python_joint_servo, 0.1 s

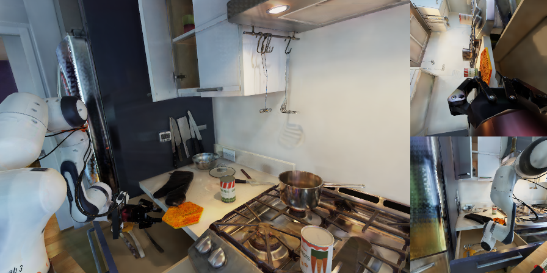R joints 54 50 -8 -122 -74 101 79, 453 106 15, 56 -82 -12, -10 8 -99, 46. Camera -8 -572 552, 75 62 -24, 62 -78 -8
arm.servo_j([0.938, 0.864, -0.132, -2.130, -1.299, 1.755, 1.372])
arm.gripper.move(0.046)

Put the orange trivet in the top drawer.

arm.servo_j([0.929, 0.889, -0.160, -2.115, -1.337, 1.764, 1.410])
